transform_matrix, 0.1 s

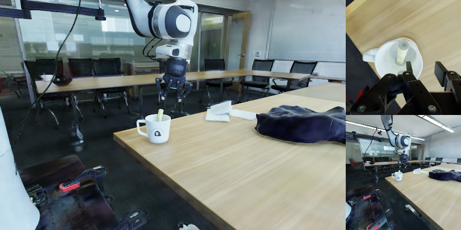R 527 194 138, -13 9 -99, 83 -54 -16, 40. Camera 74 -387 322, 60 75 -29, 78 -62 1
matrix: 0.543 0.829 -0.132 0.527 0.840 -0.536 0.086 0.194 0.000 -0.157 -0.988 0.138; gripper: 0.040

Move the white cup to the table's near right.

matrix: 0.542 0.829 -0.134 0.525 0.840 -0.536 0.086 0.192 -0.001 -0.159 -0.987 0.134
